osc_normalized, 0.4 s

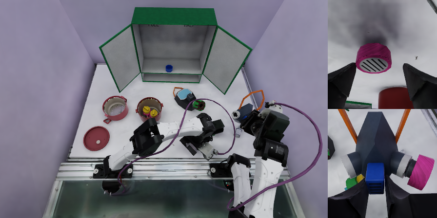R 189 -351 195, 79 -21 -57, -39 -89 -22, 24. L 158 -98 44, -1 4 -100, -64 77 4, 80. Camera -107 37 850, 49 0 -87, -1 -100 0

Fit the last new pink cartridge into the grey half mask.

[0.001, 0.003, 0.001, 0.000, 0.000, 0.000, 1.00, 0.000, -0.004, -0.058, -0.004, 0.000, 0.000, -0.99]
